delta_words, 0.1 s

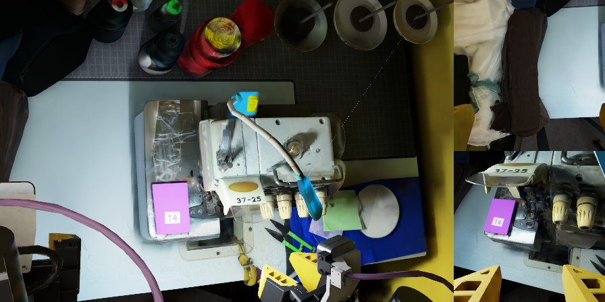R 361 721 -64, -34 69 64, 94 20 28, 42. L 10 650 -28, -1 89 46, 100 -1 4, 93. Camera 951, 36 93 11, 93 -36 0

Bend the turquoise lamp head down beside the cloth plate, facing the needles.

R right 10 up 23 near 6 tipaway 4 ccw 12 tipleft 5 close 3 L right 0
